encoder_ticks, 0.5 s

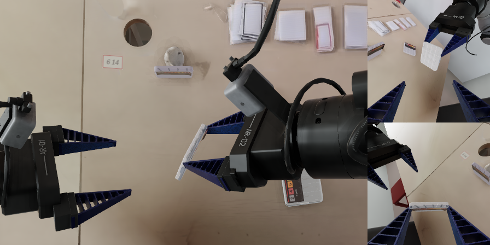R joints -30 -43 23 -104 -91 74 -104, 319 -38 178, -3 80 -60, 72 -40 -56, 64. L joints -6 48 -14 -108 109 60 126, 290 74 185, 13 -93 -35, -70 -34 63, 87. Camera 320 -14 721, 6 -1 -100, 1 -100 1
1706,1556,2313,860,1012,2887,870,64,1982,2593,1884,819,3290,2726,3484,87

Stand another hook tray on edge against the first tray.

1806,1636,2428,611,1623,2819,1346,24,2020,2771,1906,586,2947,2587,3052,88
